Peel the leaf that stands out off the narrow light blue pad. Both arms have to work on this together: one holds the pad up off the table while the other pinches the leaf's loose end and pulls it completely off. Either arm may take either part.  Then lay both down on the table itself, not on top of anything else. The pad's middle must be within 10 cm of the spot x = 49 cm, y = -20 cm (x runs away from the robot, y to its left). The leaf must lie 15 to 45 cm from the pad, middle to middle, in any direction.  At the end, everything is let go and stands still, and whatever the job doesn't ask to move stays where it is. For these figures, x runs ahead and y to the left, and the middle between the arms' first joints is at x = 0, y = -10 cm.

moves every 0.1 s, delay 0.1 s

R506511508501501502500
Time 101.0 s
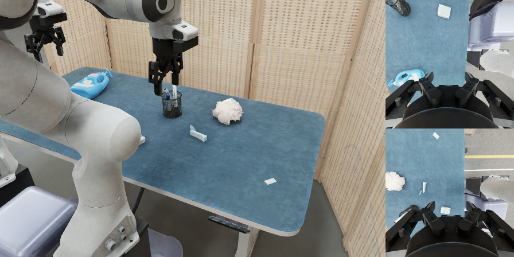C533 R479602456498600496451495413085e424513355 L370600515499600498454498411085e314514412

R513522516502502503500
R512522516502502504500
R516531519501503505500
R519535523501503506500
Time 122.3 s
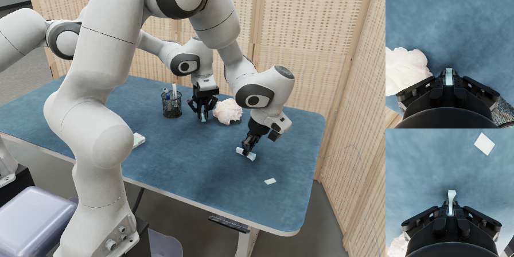C533 R546668466478597513437497423010e482526421 L509669527503600501403503475016e402570482

R498499499
R498499499
R498499499
R498499499
R498499499
R498499499
R498499499
R498499499
R498499499
R498499499
R498499499
R498499499
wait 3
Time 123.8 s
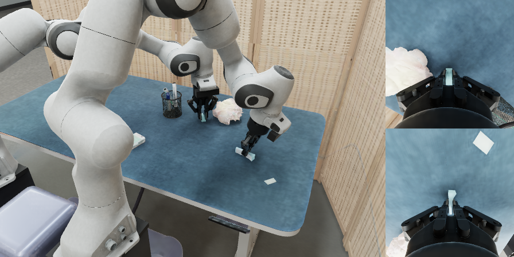C533 R545668465478597513437496423010e482526420 L509669527503600501403503475016e402570482

R502499500
R502499500
R502500500
R502500500
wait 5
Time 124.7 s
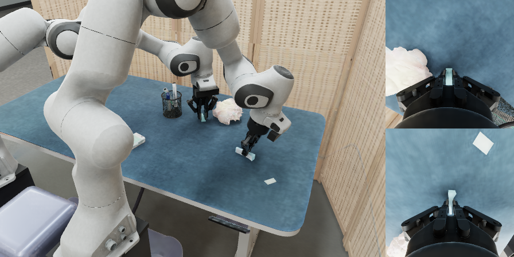C533 R545668465478597514437497423010e482525420 L508669527503600501403503475016e401570482

hold
hold
R501498500 L500494500
R501495500 L500490499
R499490501504496499490 L499482498496493503490
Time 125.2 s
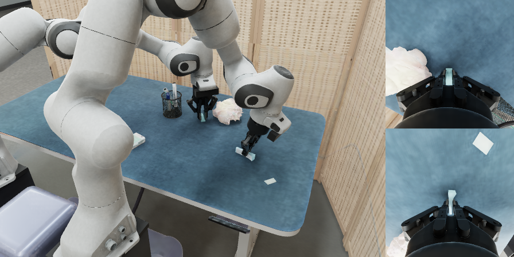C533 R545668465478597514437497423010e482525420 L508669527503600501403503475016e401569482

R498485501508492499490 L497475496493487505490
R492481502511489498490 L497470493489482507490
R487479503514488498490 L500467491487479506490
R480480505515488498490 L502469488486478505490
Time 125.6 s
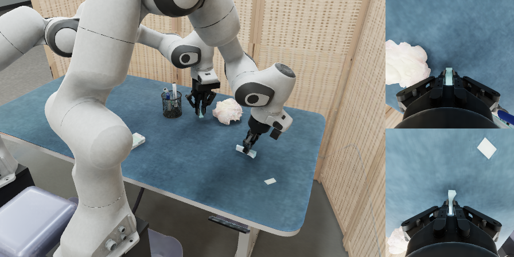C533 R546664466479596518444503417010e481523418 L505662526496600496407495462016e401568482

R476483507515488498490 L505473486486478505490
R473488508514488497490 L505480482486478504490
R472491508514488497490 L507484479485478504490e509552500
R472495508514489497490 L506488475485478504490e507546500
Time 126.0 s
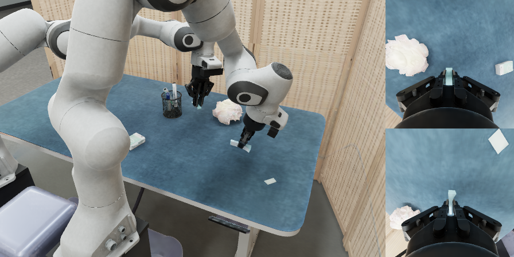C533 R540660467478593529457517411010e478519413 L503651523490598483420483443016e402571482

R472497508514489497490 L506489472485478504490
R473498507514488497490 L506491469485478503490
R474499507514488497490 L504492467485478504490e497494503
R475500508515488497490 L502494465485479504490e494480504
